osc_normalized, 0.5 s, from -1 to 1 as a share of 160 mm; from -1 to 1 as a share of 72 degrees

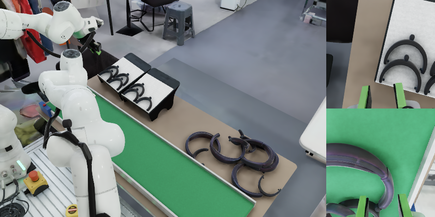R 324 349 112, -5 30 -95, -98 -19 -1, 31. L 594 490 235, 44 12 -89, 26 -96 0, 25. Camera -104 -720 1051, 52 52 -67, 71 -71 0

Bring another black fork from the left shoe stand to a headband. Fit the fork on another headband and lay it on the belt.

[0.340, -0.747, 0.187, 0.013, 0.002, 0.027, 0.23, 0.090, -0.295, -0.144, 0.017, -0.095, 0.176, 0.38]
